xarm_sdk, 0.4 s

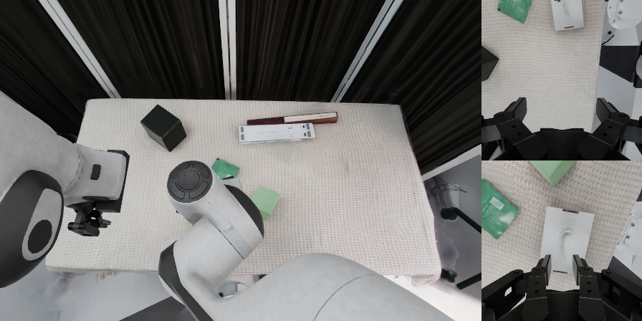R 332 66 142, 0 -1 -100, -96 -29 0, 28. L 337 251 323, 2 3 -100, -100 1 -2, 85. Camera 216 -2 849, 37 -1 -93, 1 -100 2
right.set_servo_cartesian([332.1, 66.5, 141.6, 179.8, -0.3, -73.2])
right.set_gripper_position(281)
left.set_servo_cartesian([336.6, 251.3, 323.0, -178.6, 1.9, -90.7])
left.set_gripper_position(850)

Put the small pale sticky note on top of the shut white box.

right.set_servo_cartesian([333.5, 68.1, 141.1, 180.0, -0.2, -73.3])
right.set_gripper_position(284)
